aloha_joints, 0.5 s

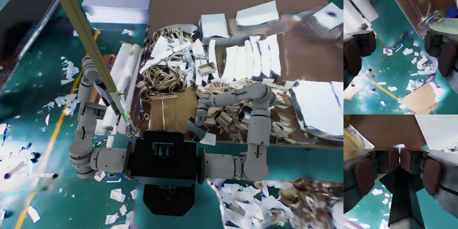R joints 15 83 131 97 -77 42 113, 320 -187 6, 0 1 -100, -61 -79 -1, 15. L joints -149 -73 113 -105 -70 149 -23, 436 440 222, -10 -2 -100, -65 -75 8, 102. Camera -199 -45 1393, 46 3 -88, 6 -100 0
[-2.603, -1.282, 1.970, -1.841, -1.219, 2.603, -0.401, 1.00, 0.253, 1.440, 2.280, 1.698, -1.341, 0.726, 1.974, 0.15]

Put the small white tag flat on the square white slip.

[-2.603, -1.282, 1.970, -1.841, -1.219, 2.603, -0.401, 1.00, 0.270, 1.436, 2.289, 1.707, -1.327, 0.738, 1.969, 0.15]
